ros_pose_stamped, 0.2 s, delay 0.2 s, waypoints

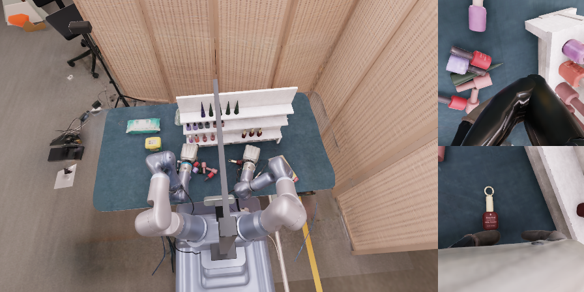R 415 -153 81, 35 37 -86, 92 -32 23, 28, tips -12 93 117, -30 119 141, -36 77 107, -45 70 82, -59 66 70. L 421 123 109, 27 -35 -90, 94 -10 32, 21, tips -1 92 113, 17 114 144, 21 79 91, 37 76 80, 50 77 62. Camera -143 14 1289, 46 -1 -89, -4 -100 0
right_pose: {position: {x: 0.4153, y: -0.1529, z: 0.0805}, orientation: {x: -0.771, y: -0.580, z: -0.260, w: 0.046}}
right_gripper: {position: 0.0283}
right_thumb: {thumb_x: -0.0121, thumb_y: 0.0926, thumb_z: 0.1165}
right_index: {index_x: -0.0304, index_y: 0.1186, index_z: 0.1406}
right_middle: {middle_x: -0.0363, middle_y: 0.0767, middle_z: 0.1069}
right_ring: {ring_x: -0.0454, ring_y: 0.0696, ring_z: 0.0815}
right_little: {little_x: -0.0590, little_y: 0.0660, little_z: 0.0696}
left_pose: {position: {x: 0.4206, y: 0.1226, z: 0.1086}, orientation: {x: 0.740, y: 0.633, z: -0.010, w: 0.228}}
left_gripper: {position: 0.0213}
left_thumb: {thumb_x: -0.0007, thumb_y: 0.0920, thumb_z: 0.1132}
left_index: {index_x: 0.0172, index_y: 0.1144, index_z: 0.1435}
left_middle: {middle_x: 0.0213, middle_y: 0.0789, middle_z: 0.0909}
left_ring: {ring_x: 0.0369, ring_y: 0.0761, ring_z: 0.0804}
left_little: {little_x: 0.0496, little_y: 0.0773, little_z: 0.0620}

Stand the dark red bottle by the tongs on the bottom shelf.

right_pose: {position: {x: 0.4092, y: -0.1255, z: 0.0761}, orientation: {x: -0.784, y: -0.589, z: -0.191, w: 0.051}}
right_gripper: {position: 0.0349}
right_thumb: {thumb_x: -0.0120, thumb_y: 0.0927, thumb_z: 0.1163}
right_index: {index_x: -0.0304, index_y: 0.1184, index_z: 0.1406}
right_little: {little_x: -0.0589, little_y: 0.0660, little_z: 0.0695}
left_pose: {position: {x: 0.4204, y: 0.1233, z: 0.1076}, orientation: {x: 0.741, y: 0.632, z: -0.013, w: 0.227}}
left_gripper: {position: 0.0279}
left_thumb: {thumb_x: -0.0008, thumb_y: 0.0922, thumb_z: 0.1126}
left_index: {index_x: 0.0172, index_y: 0.1138, index_z: 0.1433}
